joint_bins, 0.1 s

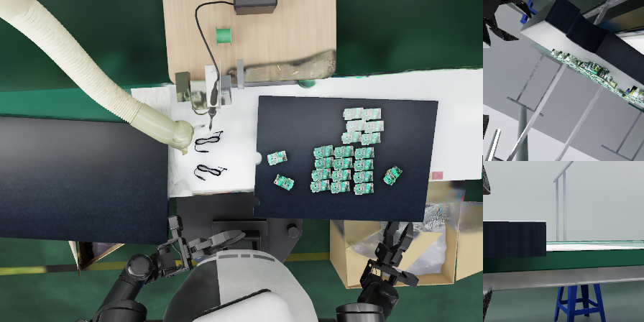R joints 28 -14 -42 -33 -85 33 81, 67 -551 15, 93 -36 1, 0 -1 -100, 80. L joints 44 32 -18 -100 96 47 -36, 53 -4 113, 37 -93 0, 46 18 87, 60. Camera 453 -4 1176, -16 0 -99, -1 -100 0

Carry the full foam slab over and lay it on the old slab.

128 128 128 128 128 128 128 221 128 128 128 128 129 128 128 166
